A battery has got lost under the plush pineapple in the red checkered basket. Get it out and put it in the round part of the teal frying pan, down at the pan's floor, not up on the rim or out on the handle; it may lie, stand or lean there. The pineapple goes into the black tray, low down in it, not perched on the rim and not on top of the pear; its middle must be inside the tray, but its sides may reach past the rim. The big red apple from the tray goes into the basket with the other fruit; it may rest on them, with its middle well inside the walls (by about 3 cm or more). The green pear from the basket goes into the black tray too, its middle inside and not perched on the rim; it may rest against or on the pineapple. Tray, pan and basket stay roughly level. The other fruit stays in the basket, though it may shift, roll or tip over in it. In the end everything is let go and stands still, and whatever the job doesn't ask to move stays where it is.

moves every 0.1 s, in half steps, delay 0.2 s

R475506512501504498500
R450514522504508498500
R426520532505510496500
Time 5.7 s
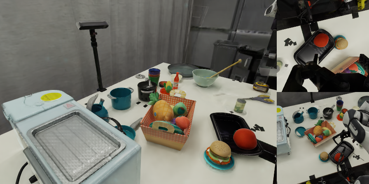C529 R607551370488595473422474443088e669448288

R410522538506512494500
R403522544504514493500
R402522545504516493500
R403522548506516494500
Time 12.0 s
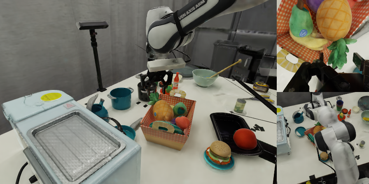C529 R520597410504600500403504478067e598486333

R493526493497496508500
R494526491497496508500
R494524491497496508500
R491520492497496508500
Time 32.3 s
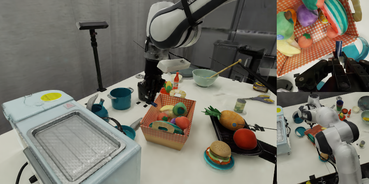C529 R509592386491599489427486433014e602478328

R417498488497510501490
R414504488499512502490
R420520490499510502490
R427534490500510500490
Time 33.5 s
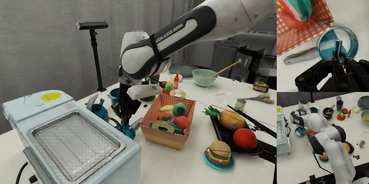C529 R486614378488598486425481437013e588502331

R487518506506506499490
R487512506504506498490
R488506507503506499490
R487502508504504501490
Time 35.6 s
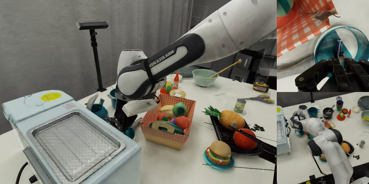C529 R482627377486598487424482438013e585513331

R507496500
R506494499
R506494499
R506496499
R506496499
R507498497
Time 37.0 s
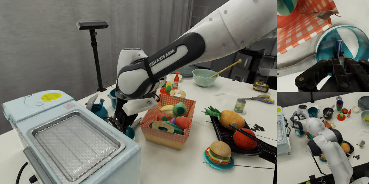C529 R482626377487599488424483438013e585512330

hold
hold
hold
R497500501500500500515
R497498501500500500515
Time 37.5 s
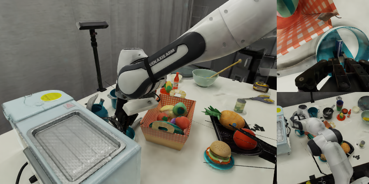C529 R482626377488599488424483438013e585512330

R497496501500500500515
R498494499500500500506
R506448506
R512404511
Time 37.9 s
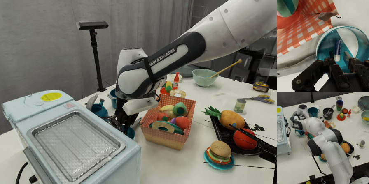C529 R482626377488599488424483438029e585511330

R522364514
R532342517
R557346512497502498540
R578360506497502498540
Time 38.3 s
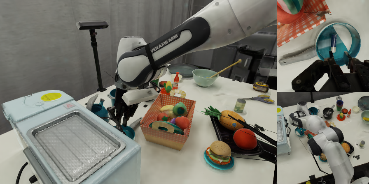C529 R482613379487599489424483438029e587505330

R593398497498510496540
R603428489499516494540
R585462484499516494538
R583480481499518497528
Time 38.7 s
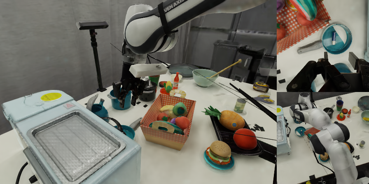C529 R492591382488599489421484441060e595487327

R582490482501520498519
R588496484503522499509
R593498483504522501500
R595496484504522501500
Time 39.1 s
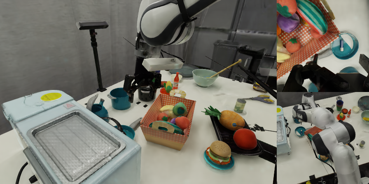C529 R503589380491599489416486448089e601477325

R594494481504522501500
R593492480504524501500
R590490481504524501500
R589490482504522501500
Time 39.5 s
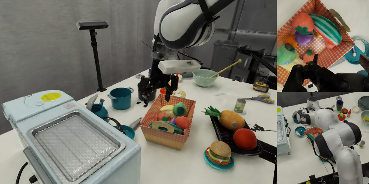C529 R518589378492599491410489458089e608469321

R588490484506522502500
R587490488506522502500
R587490488506522502500
R586488490506522502500
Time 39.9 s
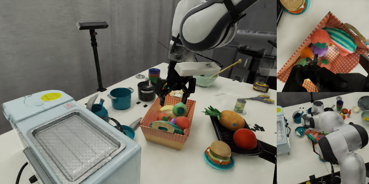C529 R533590375494599492406491468089e616462317

R583486491506522502500
R583486491506522502500
R580486491508522503500
R579486493509522501500
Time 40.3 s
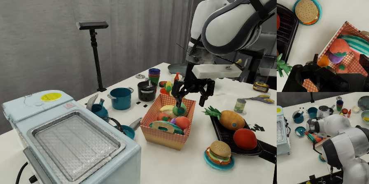C529 R548590372495600493402494479089e624456313

R579484493509522501500
R578484494506522502500
R577482496506522502500
R578482499508522503500
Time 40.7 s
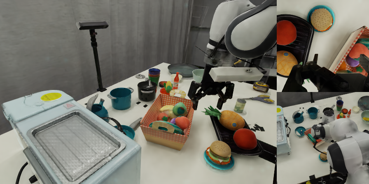C529 R563591370497600495401497490089e632452310

R578482502508522503500
R580482503508524503500
R580480506508526503500
R581480508508528503500
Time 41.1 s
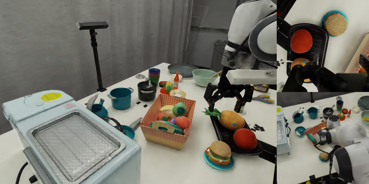C529 R577591366500600495400500501089e641450306

R580480510509530504500
R552480516509522504500
R545482516509518504500
R538482518508514506500
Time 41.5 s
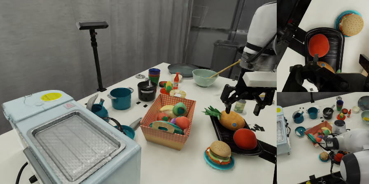C529 R591592364502600496401502514089e650448303

R537484520508512506500
R527484525508510506500
R517490528508506506500
R509496530508504506500
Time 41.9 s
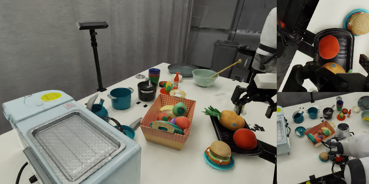C529 R599592362502600497402503521089e655448300

R505502532507504504500
R502504533507504504500
R500504536507502504500
R501506539507502504500
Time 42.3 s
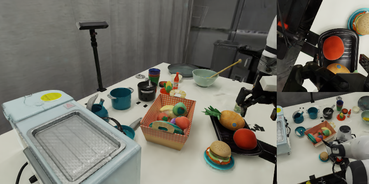C529 R602593360502600497403503522089e657447299

R501508539507502504500
R499506540507500504500
R497502541506500502500
R496498543506500502500
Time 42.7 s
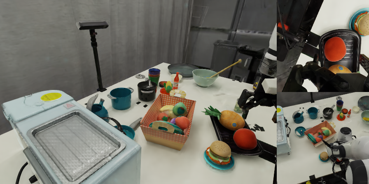C529 R603595360501600497403502523089e657447299

R493496543506500502500
R492496545506500502500
R492494545506500502500
R494496542
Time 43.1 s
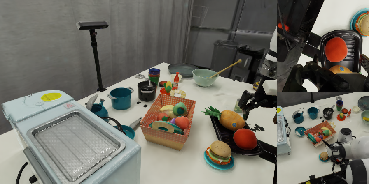C529 R604596360501600497403502524089e657447299

R495496533
R496498521
R496500509
hold
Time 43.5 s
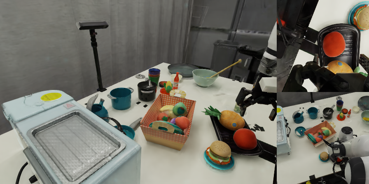C529 R603595364500600500403500525089e655448300

hold
R499498494
R499498494
R499498494
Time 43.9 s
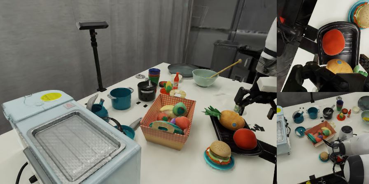C529 R603595366501600500403501524089e654448302

R499498494
R499498494
R499498494
R499498494
R499498494
R498528492
R498558492
R498570492
R498588492
R498592496
R500576500
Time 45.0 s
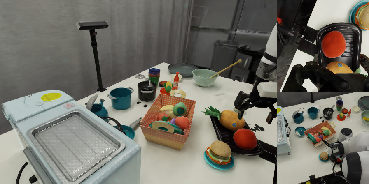C529 R603600364500600500403500523089e650448304

R501572503
R498562506
R494556508
R493542510
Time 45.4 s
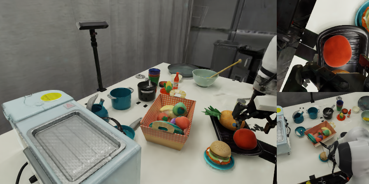C529 R604610363500600500403500523089e640451311

R497538512
R498534513
R500532514
R500532514
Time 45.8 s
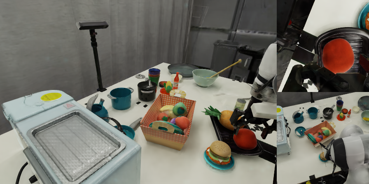C529 R603616362500600500403500523089e633454315

R501532513
R499532512
R499530512
R499524512
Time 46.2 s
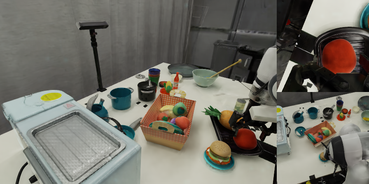C529 R603618363500600500403500523089e630455317

R499518512
R501514510
R499512509
R500510507
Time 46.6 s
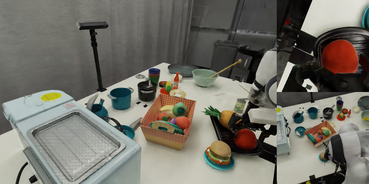C529 R603620363501600500403501523089e628457319

R499508504
R501504503
hold
hold
